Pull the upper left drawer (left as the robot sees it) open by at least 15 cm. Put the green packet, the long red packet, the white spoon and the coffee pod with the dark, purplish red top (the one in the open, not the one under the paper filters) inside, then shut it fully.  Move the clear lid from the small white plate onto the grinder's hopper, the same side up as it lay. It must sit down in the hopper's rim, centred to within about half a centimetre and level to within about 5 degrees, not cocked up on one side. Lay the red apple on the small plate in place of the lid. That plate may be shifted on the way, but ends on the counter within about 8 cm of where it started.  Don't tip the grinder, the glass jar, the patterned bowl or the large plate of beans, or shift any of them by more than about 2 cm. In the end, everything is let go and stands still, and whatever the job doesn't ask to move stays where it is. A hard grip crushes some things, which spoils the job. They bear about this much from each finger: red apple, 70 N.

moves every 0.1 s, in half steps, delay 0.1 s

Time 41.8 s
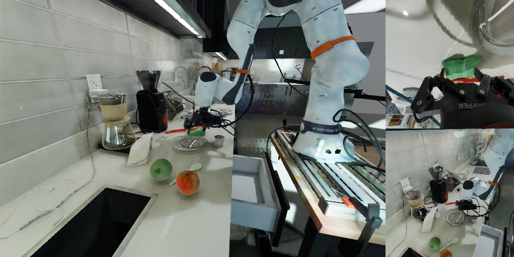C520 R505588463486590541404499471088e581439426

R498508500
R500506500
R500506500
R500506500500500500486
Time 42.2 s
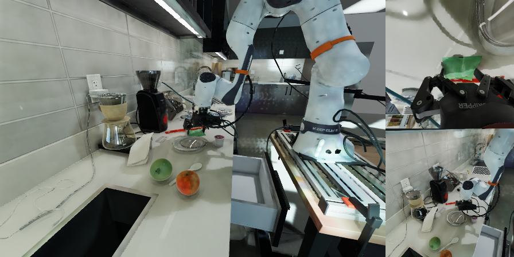C520 R505589463486590541404499471088e581440426

R500506500500500500486
R502504500500500500488
R500500500500500500490
R500500500500500500490
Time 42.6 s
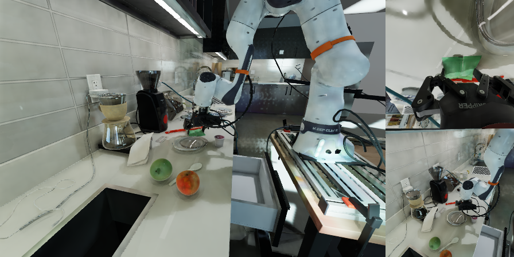C520 R505588463486590541405499470084e581440426

R500500500500500500490
R502498500
hold
R502494500498502498490
R502490500496502496490
R502464498496502496490
R504438498
R506412499
R512390501
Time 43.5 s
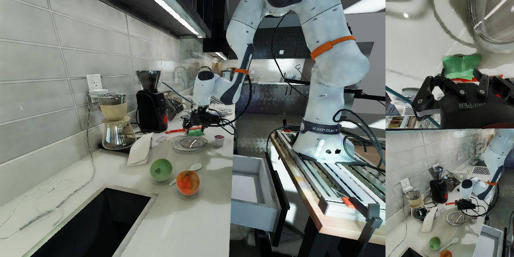C520 R503586463487591539404498472084e583438426

R520406502
R530430499503500494490
R534456497503500494490
R534472495501500494490
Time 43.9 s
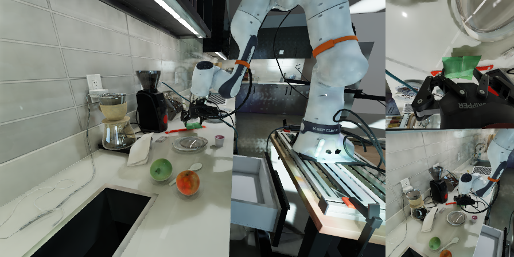C520 R502577463486591540404497472084e587435424

R530476497501500494490
R528476499501500494490
R522474500
R514478499
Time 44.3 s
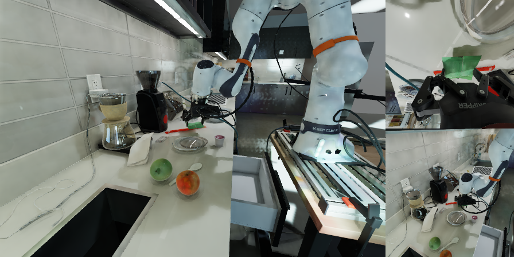C520 R505575463488591540404500472084e590433424

R508484499
R504494500
hold
R498506500
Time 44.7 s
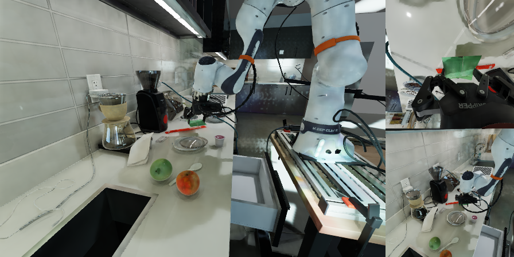C520 R506573463488591541404500471084e592432423

R496506500
R494506501
R494506501
R494506501
R494506501
R494506501
R494506501
R494504501
R492502501
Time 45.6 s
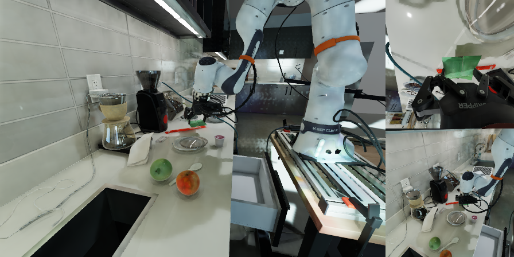C520 R506574463489591540404501472084e592432423

R494500501
R496500500
hold
hold
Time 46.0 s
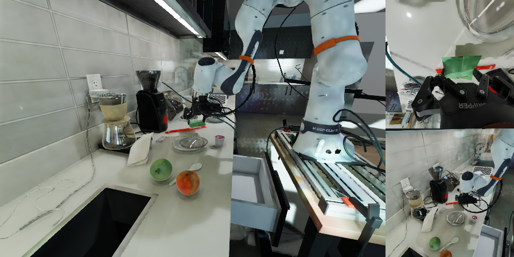C520 R506574463488591540404501472084e592432423

hold
R509466487498498500490
R520434476496496498490
R535432463489486495490
R554438455487478491490
R577456447483474488490
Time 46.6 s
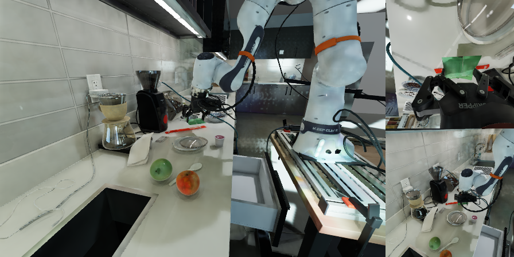C520 R505568458488593535405500467084e596429421

R589472438481472486490
R590482431479470486490
R588484428479468488490
R577484439481472492490
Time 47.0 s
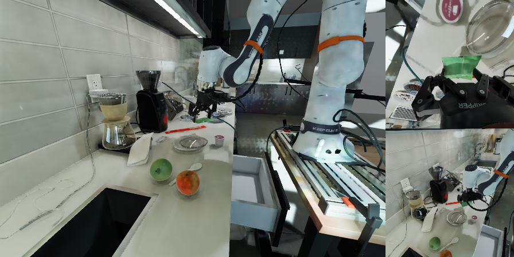C520 R516567447493598520412503453084e604425416

R566484452486476495490
R557484463488480497490
R553486469490482497490
R560486458486480495490
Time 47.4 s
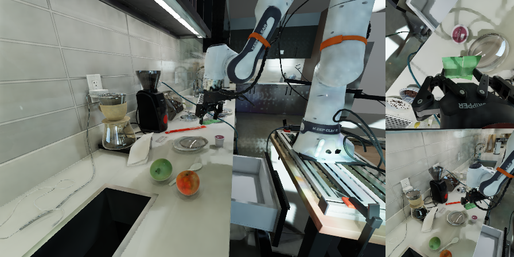C520 R522567441494599511416501445084e608423413

R569486445481476492490
R578486434479472490490
R582484428479470490490
R582484428486468495490
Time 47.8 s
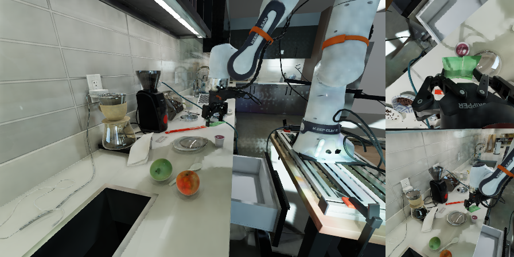C520 R531567431499600498425497434084e614422409

R582484428492468499490
R584486430498468500490
R586486430500470502490
R586486430500470502490
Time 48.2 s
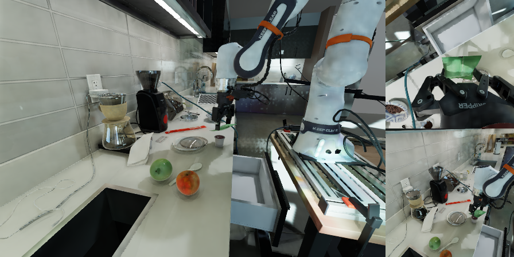C520 R539568421500600494435496424084e620421405

R584486432502470504490
R584488434502470500490
R582488434502470498490
R578492436501470494490
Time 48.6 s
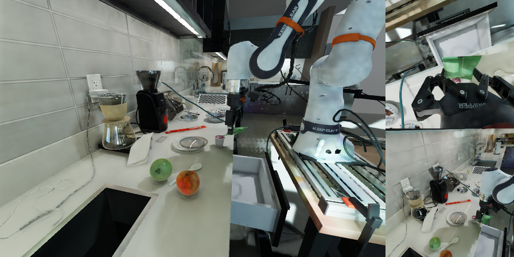C520 R549568410503600494447496415084e629420401

R575496439501470494490
R567506448501470492490
R562516454501470490490
R551532465501480490490
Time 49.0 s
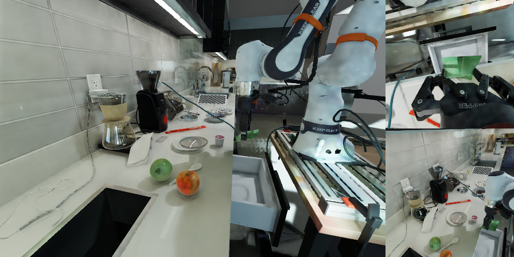C520 R559570400509599495462499408084e633420399

R542546472501488490490
R528566481501494494490
R515582489
R509596493500500504490
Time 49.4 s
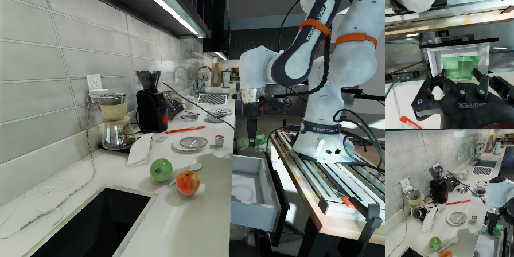C520 R563576398512599496466500406084e626421400

R508604495499502506490
R506608497501502510490
R506608497503502512490
R504608498505502512490
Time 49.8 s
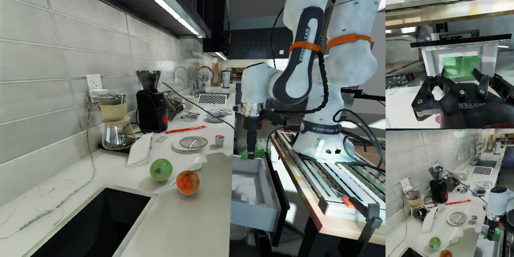C520 R562590398506600497466499406084e606425402

R504608498507504509490
R502608496507502507490
R496608496505502506490
R492604499
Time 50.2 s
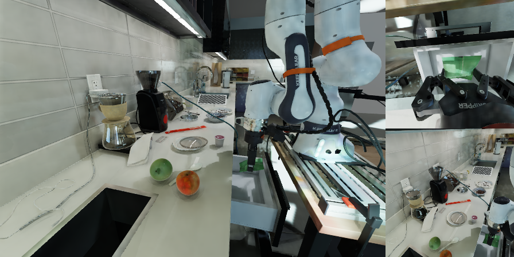C520 R564604397501600499466500406084e584435402

R492596501
R492580501
R494566501
R494552499
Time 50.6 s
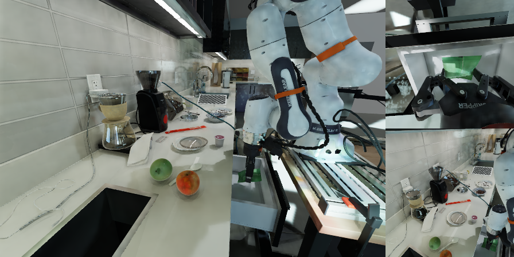C520 R563616398502600500465500406084e569448401

R494540499
R494530501
R496524500
R496520500
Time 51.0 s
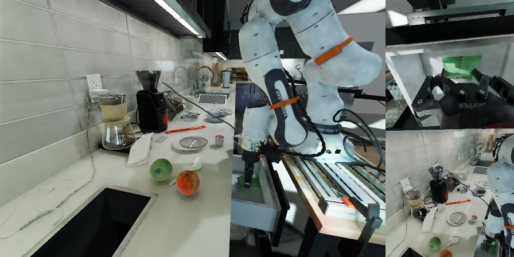C520 R563622397502600500465500406084e563455401

R498518500
R498518500
R498514500
R498508500
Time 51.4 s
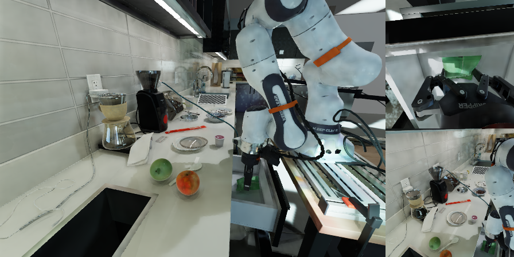C520 R563624397502600500465500406084e562458401

hold
R498498500500502504514
R498498500500502504505
R498498500500502502505
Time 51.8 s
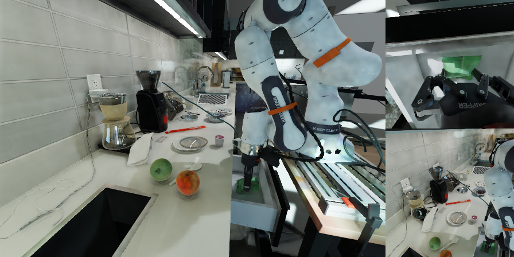C520 R562625397501600500465500406088e561459401

hold
hold
hold
hold
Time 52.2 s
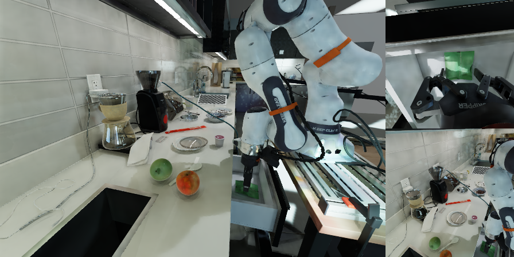C520 R562625397501600500464500407088e561459400

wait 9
R502486500
R504474500
R504444498
R502418498
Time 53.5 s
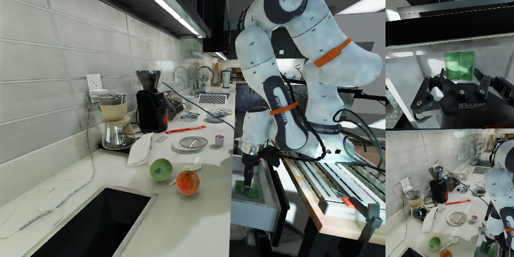C520 R563624398500600500464500407088e563456400

R502392498
R504376496499500494500
R506376495499500492500
R506384495497500492500
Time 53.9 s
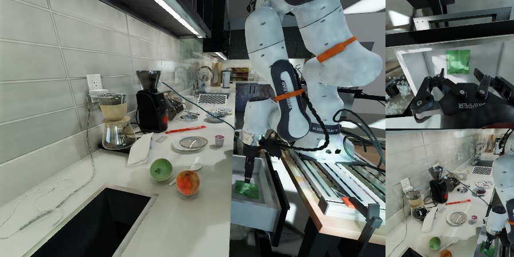C520 R562611398501600500465500407088e574444401

R508392495497500492500
R508400497495500492500
R508404499497500490500
R506404503497500490500
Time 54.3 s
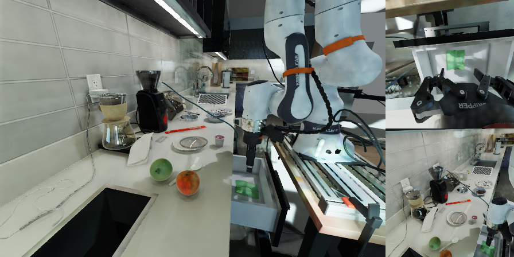C520 R563598396505600498465500406088e593430402

R503404506499500490500
R503404506499500492500
R493392515
R486382523498498500500
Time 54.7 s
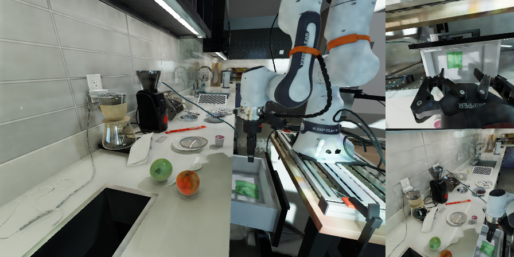C520 R563586397511599498464502407088e612423403

R475394532497492508495
R465410539495486514495
R460436548495482514490
R459458554495478513494
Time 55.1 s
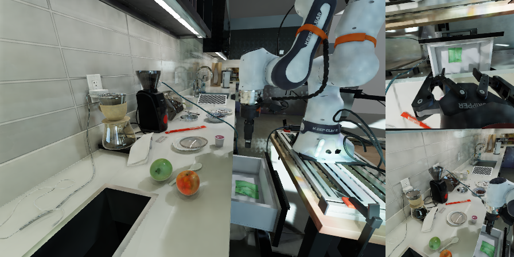C520 R558573402505600498467500405083e629420402

R452476563497476508490
R442486568497476508495
R428492571499476506490
R420498574498474504494
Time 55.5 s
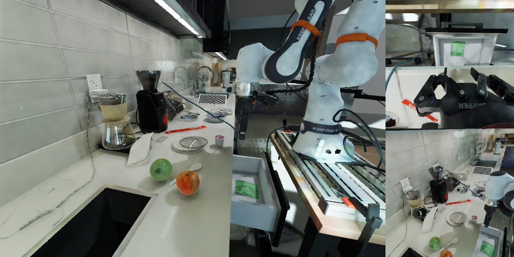C520 R552569411500600497477497403072e631420404

R416504574500474502489
R415508576500474500494
R415512576500474498490
R415512578502474498495
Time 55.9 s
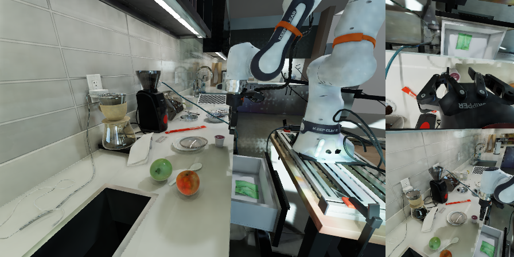C520 R542568421498600498488497401060e623420407

R417514578502474496490
R419512578502474496495
R419512578502474496494
R421512578501474494500
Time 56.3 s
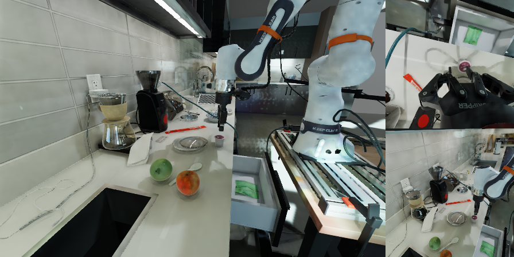C520 R532568432497600499498499400050e614422410

R421510578501474494500
R421510578499474494500
R421512578499474494500
R421512578499474494500
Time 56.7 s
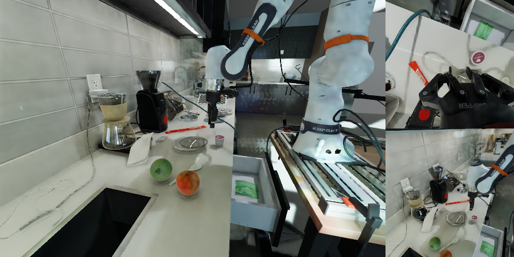C520 R522568442498600501509501400048e605424414

R421514578499474494500
R421514578497474494500
R421514578497474494500
R421514578497474494500
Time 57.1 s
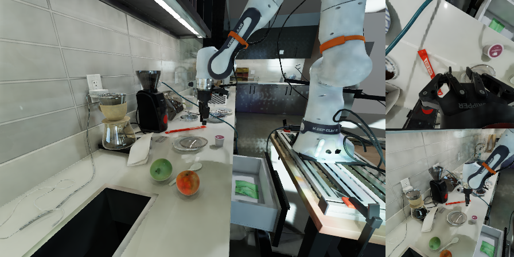C520 R512568454498600502521502402048e597428418

R421514576498472496500
R422514569496474496500
R440514550496480496500
R444516543496480496500
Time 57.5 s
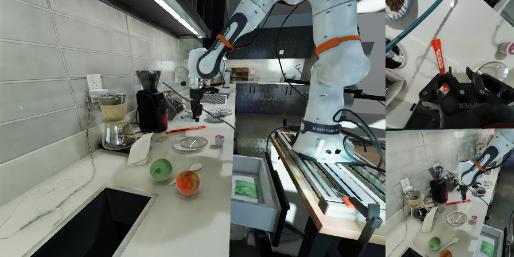C520 R504568463498600502529502404048e591432422

R449516535496480496500
R454514528496480496500
R460520526496484496500
R466524523496488496500
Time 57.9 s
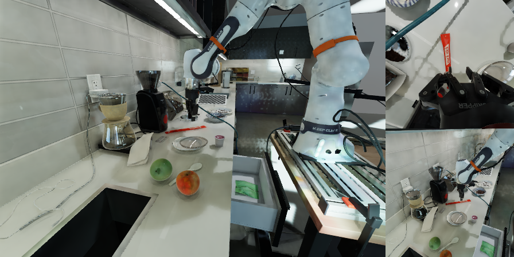C520 R499569468499600502536503407048e587435425

R470526519496490496500
R471526517496490496500
R473524515494492497500
R475522512494492497500
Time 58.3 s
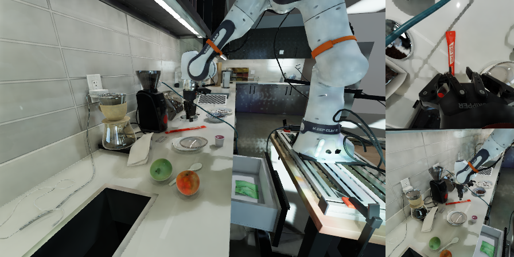C520 R497571470499600502537502407048e584438427

R475522512494492499500
R477520510494492499500
R480518506496492498500
R484514503496494498500
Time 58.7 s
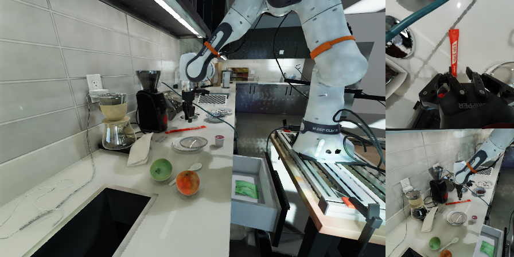C520 R495573472499600502539502408048e582439428

R486512499496494498500
R488510499494494499500
R488510499494494499500
R488510499496494498500
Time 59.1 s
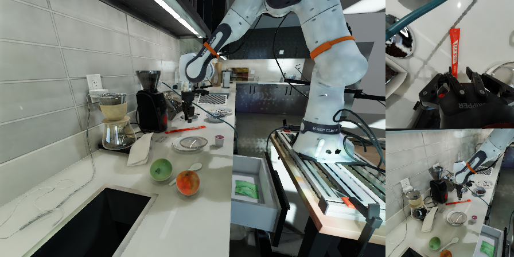C520 R495573472500600502539502408048e582440428

R490510501496496498500
R492508501
R496504500
hold
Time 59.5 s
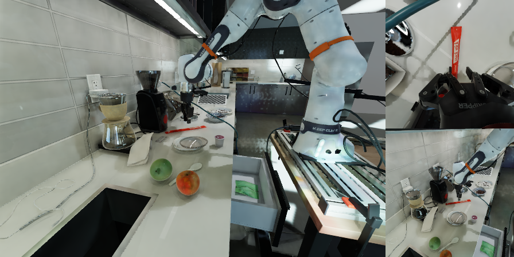C520 R493574473500600500541500409048e581441430

hold
R502496496
R502496496
R502498496
R502498496
R502498498
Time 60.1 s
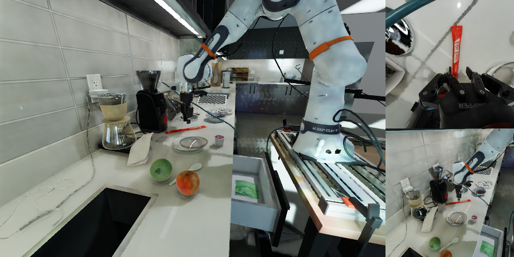C520 R493574473500600500541500409048e580442430

R502498498
R502498498
R504498498
R504498498
R504498498
R504498498
R504498498
R504498498
R504498498
R502520502
R499542506
R495562511
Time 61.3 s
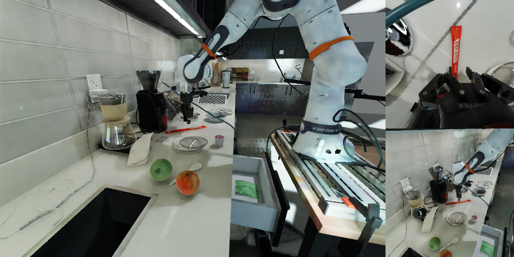C520 R494575472501600500541499409048e580442430

R490580517
R488574519
R488562517
R485544515
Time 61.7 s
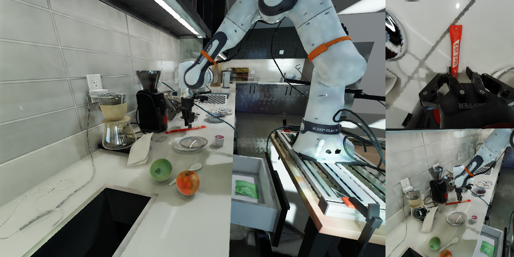C520 R495584472502600499541498409048e578445431

R483530516
R481522514
R481518514
R481518514502500504460
